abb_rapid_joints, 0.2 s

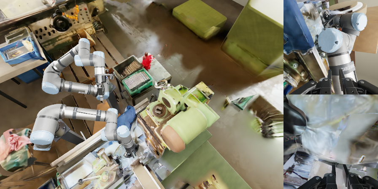R joints -49 -120 -79 -59 66 -137, 709 0 345, 41 -17 -90, 10 98 -14, 18. L joints -40 -35 -113 -132 30 7, 318 114 628, 62 -61 -50, 39 -31 87, 18. Camera 836 -38 1599, -31 33 -89, 75 66 -1
T_ROB_R: MoveAbsJ [-48.7,-120.1,-78.7,-58.7,66.4,-137.2], vmax, fine, tool0;
T_ROB_R: g_MoveTo 17.7;
T_ROB_L: MoveAbsJ [-39.5,-34.5,-113.0,-131.7,30.2,7.1], vmax, fine, tool0;
T_ROB_L: g_MoveTo 18.3;

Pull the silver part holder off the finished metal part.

T_ROB_R: MoveAbsJ [-48.8,-123.2,-79.8,-54.3,64.1,-138.5], vmax, fine, tool0;
T_ROB_R: g_MoveTo 18.4;
